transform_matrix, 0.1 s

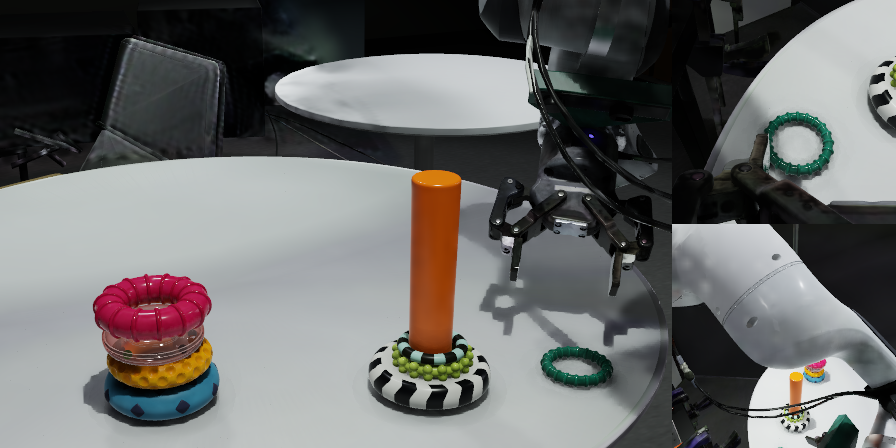R 357 -339 67, 0 83 -56, 100 5 6, 82. Camera 323 539 456, 26 -90 -36, -96 -27 0
matrix: -0.075 0.997 -0.004 0.357 0.559 0.046 0.828 -0.339 0.826 0.060 -0.561 0.067; gripper: 0.082

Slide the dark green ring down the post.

matrix: -0.029 1.000 -0.010 0.349 0.518 0.024 0.855 -0.346 0.855 0.020 -0.518 0.059; gripper: 0.081
